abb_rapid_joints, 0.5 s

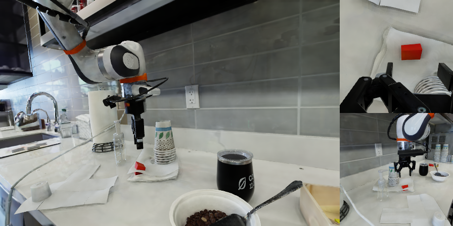R joints -1 -1 22 -137 0 135 47, 451 176 109, -1 -1 -100, 45 89 -2, 65. Camera 130 -317 268, 70 71 -9, 71 -71 -6
MoveAbsJ [-1.1,-1.3,22.5,-137.5,0.5,135.1,47.2], vmax, fine, tool0;
g_MoveTo 64.7;

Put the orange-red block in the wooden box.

MoveAbsJ [-0.5,-1.6,22.1,-138.7,1.5,137.4,47.4], vmax, fine, tool0;
g_MoveTo 65.0;
